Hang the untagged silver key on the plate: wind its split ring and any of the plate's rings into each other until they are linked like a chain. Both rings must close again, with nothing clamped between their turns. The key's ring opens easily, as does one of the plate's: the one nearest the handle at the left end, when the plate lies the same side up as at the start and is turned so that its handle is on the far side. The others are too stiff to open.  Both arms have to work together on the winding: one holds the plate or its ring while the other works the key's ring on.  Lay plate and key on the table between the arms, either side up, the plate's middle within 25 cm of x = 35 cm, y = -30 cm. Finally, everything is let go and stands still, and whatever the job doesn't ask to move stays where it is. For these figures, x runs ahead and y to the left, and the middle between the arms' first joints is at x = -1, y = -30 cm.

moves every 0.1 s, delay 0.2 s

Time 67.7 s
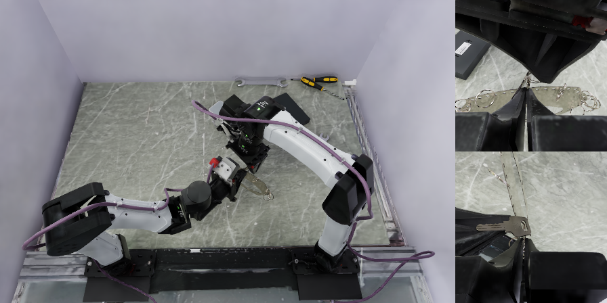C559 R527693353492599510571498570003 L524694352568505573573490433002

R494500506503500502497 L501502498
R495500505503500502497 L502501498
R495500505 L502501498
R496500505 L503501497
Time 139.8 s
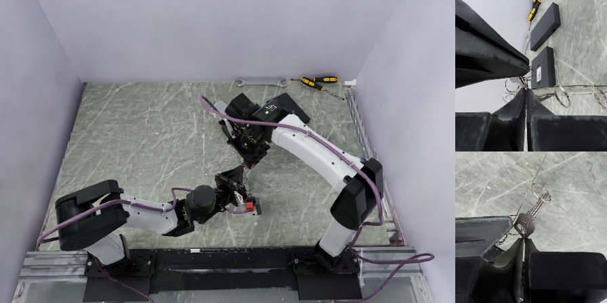C559 R525693357482596519573500568003 L523696355574508567527588460002

hold
hold
hold
L500500501503500503500
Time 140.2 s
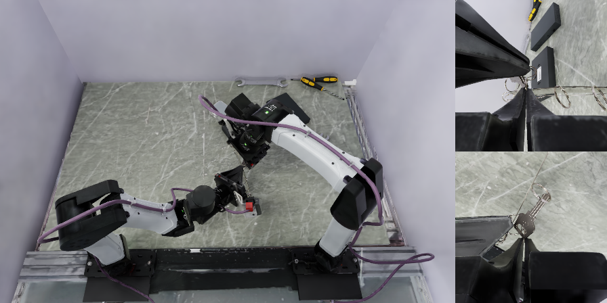C559 R525693357482596519573500568003 L523696355574508567527588460002

L500500501506500506500
L500499501508500508500
L500499501510500509500
L500499501510500510500
L500498501511500510500
L501498500509500508500
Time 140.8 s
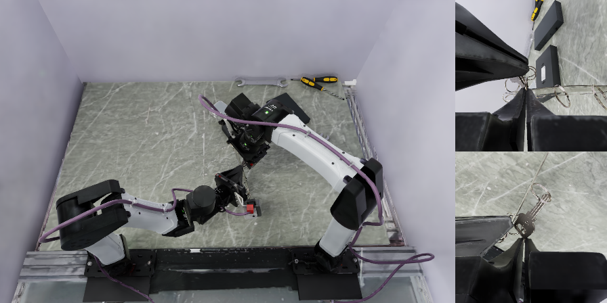C559 R525693358482596520573500568003 L523696356574508567521592466002

L500498500506500505500
L500498500504500503500
L500498500503500502500
L501498500
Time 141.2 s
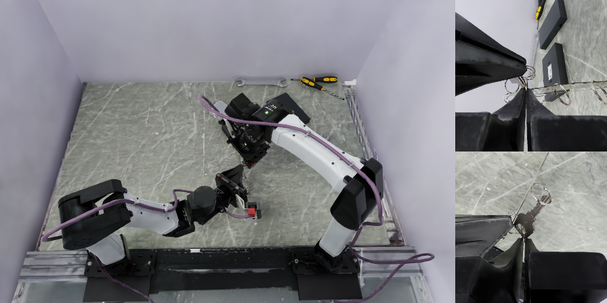C559 R525693358482596520574500568003 L522696356574508567516594471002

L501498500
L501498500
L501498500
hold
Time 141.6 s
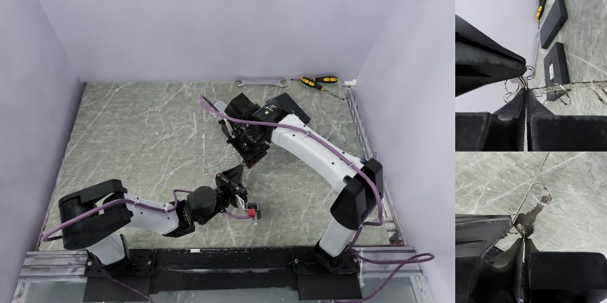C559 R525693358482596520574500568003 L522696356574509567514595472002

L501498500
L501498500
hold
hold
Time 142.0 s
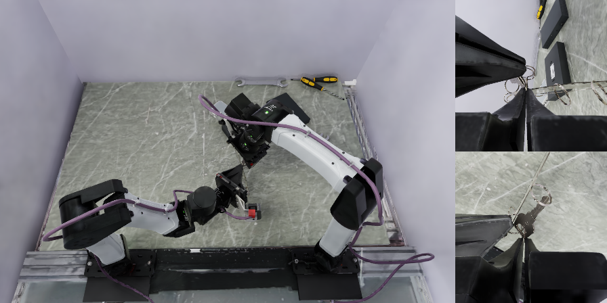C559 R525693358482596520574500568003 L522696356574508567514595473002

R500500499499500500514
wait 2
R497499505502500501492 L502504498
R496498509504500502490 L503508497498502503500
R496497509504500502493 L503508497498502503500
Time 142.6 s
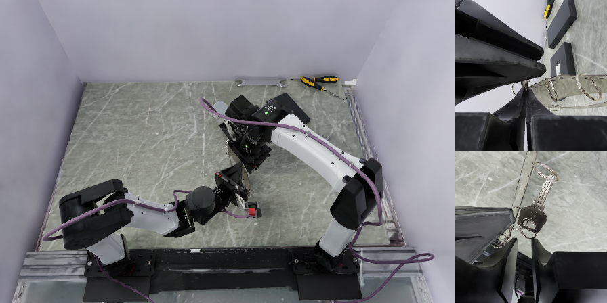C559 R527694355484598514573502568014 L522693357572504569518595475002

R496497509504500502500 L502508497498502504500
R496497508504500502500 L502508497498502503500
R497497507504500502500 L502507498498502503500
R498498506503500501500 L502504498
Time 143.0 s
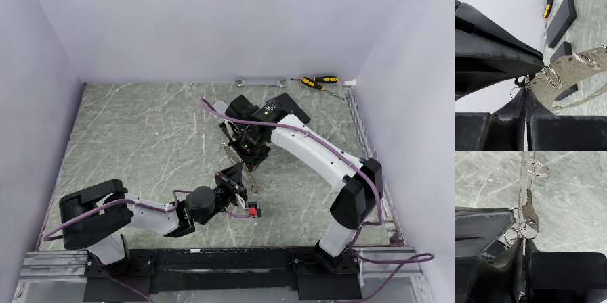C559 R526694355483597515573502568004 L522694356572506569516595475002

R500498504 L502501498
R501498502 L502499499
R501498501 L502498499
R501498500 L501497499
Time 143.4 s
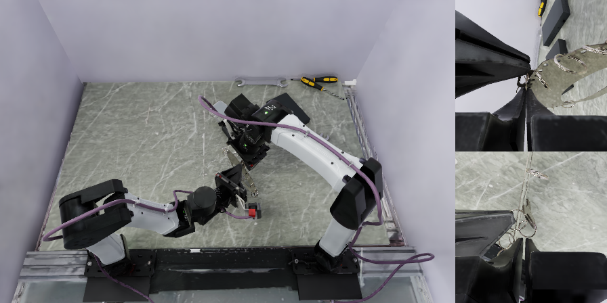C559 R525694357482597518573501568004 L522696356573509568513595473002

L501497500
L501497500
L500497500
L500497500
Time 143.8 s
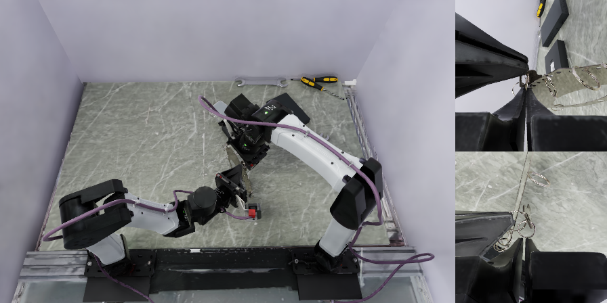C559 R525694357482597518573501568004 L522696356573509568513595473002

L500497500
L500497500
L500497500
L500497501
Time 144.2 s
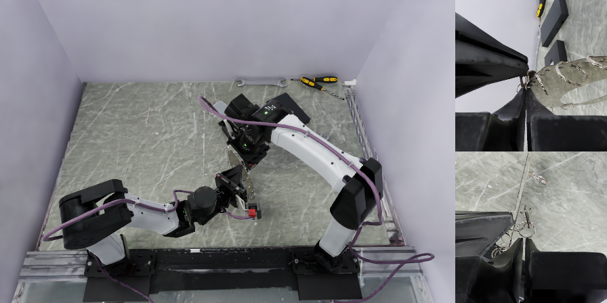C559 R525694357482597518573501568004 L522696356573509568514595473002

L500497501
L500497500
L500497500
L500497500
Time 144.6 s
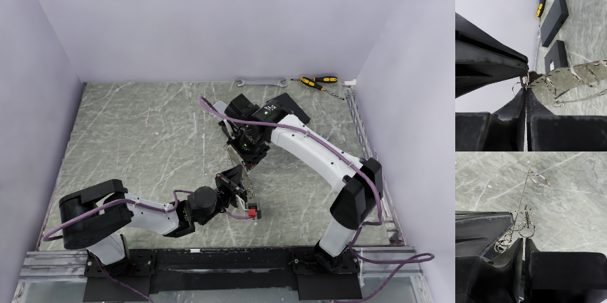C559 R525694357482597518573501568004 L522696356573509568514595473002

L500497500
L500497500
L500498500
hold
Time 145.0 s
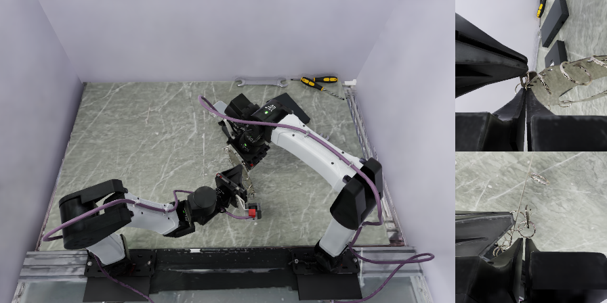C559 R525694357482597518573501568004 L522696356573509568514595473002

hold
hold
hold
hold
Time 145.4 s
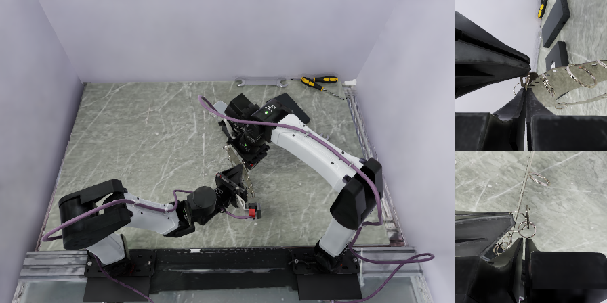C559 R525694357482597518573501568004 L522695356573508568514595473002

hold
hold
hold
hold
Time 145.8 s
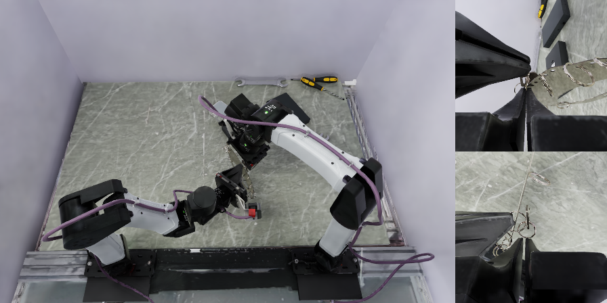C559 R525694357482597518573501568004 L522695356573508568515595473002

hold
hold
hold
hold
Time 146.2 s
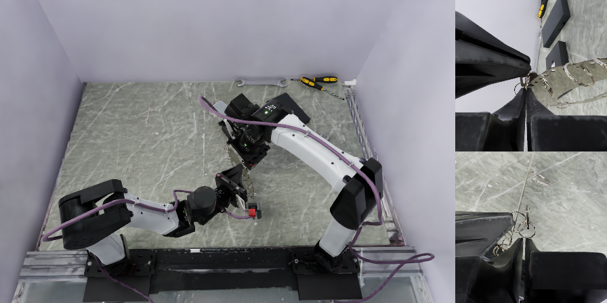C559 R525694357482597518573501568004 L522695356573508568515595473002

hold
hold
hold
hold
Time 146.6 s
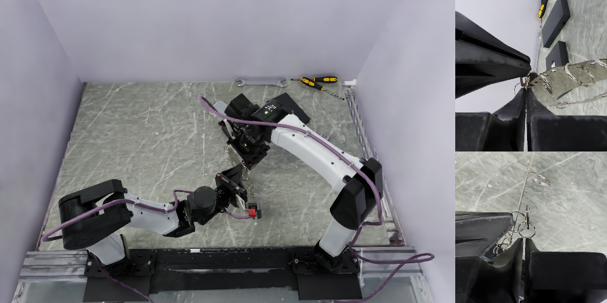C559 R525694357482597518573501568004 L522695356573508568515595473002

hold
hold
hold
hold
R501497500500500500505
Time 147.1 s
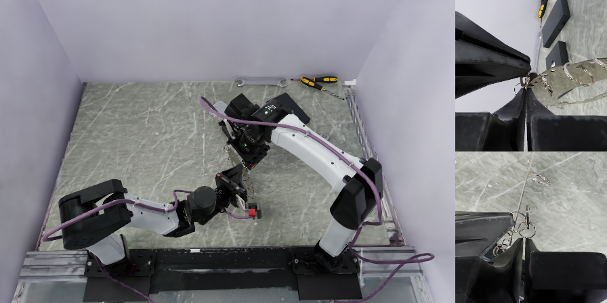C559 R525694357482597518573501568004 L522695356573508568515595473002

R501493499500500500505
R503490498500505507505
R505488497499509513500
R506492496498513519500
R505497497498516522500
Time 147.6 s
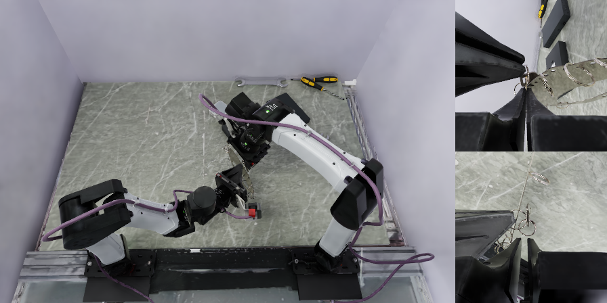C559 R525691356479596519574503567009 L522695356573508568515595473002

R500503498497517524500
R495506499497517525500
R493506502497517526500
R492504503497517526500
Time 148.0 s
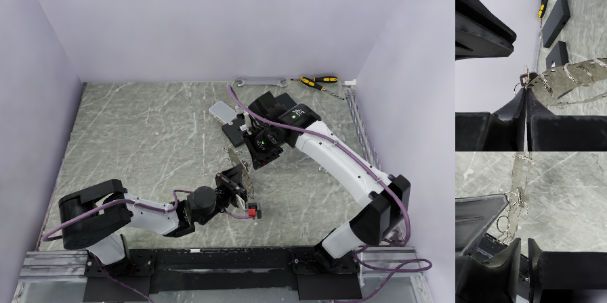C559 R530689355464591523582518555009 L522695356573508568515595473002

R491503504498516527505
R491503504498516527505
R491503504498516528506
R491502505499516528500
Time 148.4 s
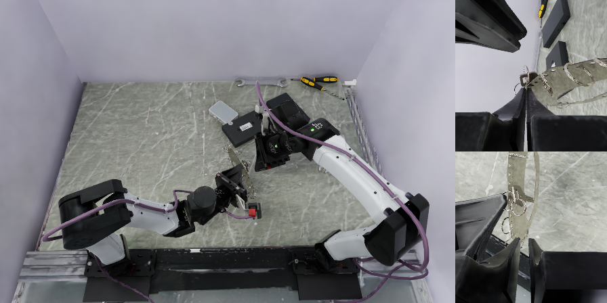C559 R532690354450582529584537540013 L522695356573508568515595473002

R490501505499516528500
R490501506499516528500
R489500506499516528500
R490500507499516528500
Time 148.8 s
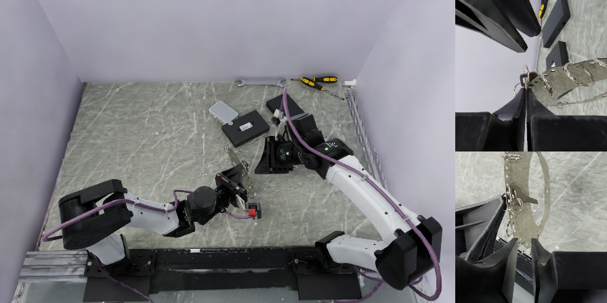C559 R532692353438569537579556526015 L522695356573508568515595473002

R490500507500516528500
R490499508500516528500
R491498509500516528500
R491496510500517528500
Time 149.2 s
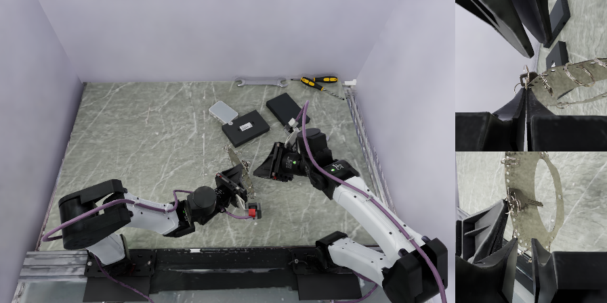C559 R531694352431555547567573513015 L522695356573508568515595473002

R492495510501517528500
R492495510501518528500
R493494510502518528500
R492493510502518528500
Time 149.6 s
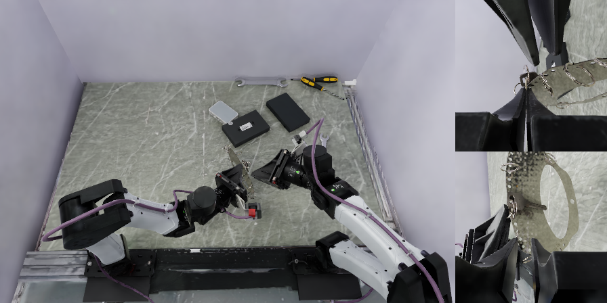C559 R530696352428540557550586502015 L522695356573508568515595473002

R494491510502514522500
R497488510503510515500
R499487510504506510500
R500492506503503506500
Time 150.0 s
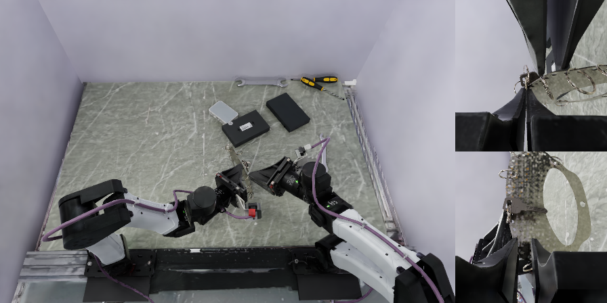C559 R529697353430528566533594495015 L522695356573508568515595473002

R499498503502502504500
R500502502501501503500
R500503502
R499503501
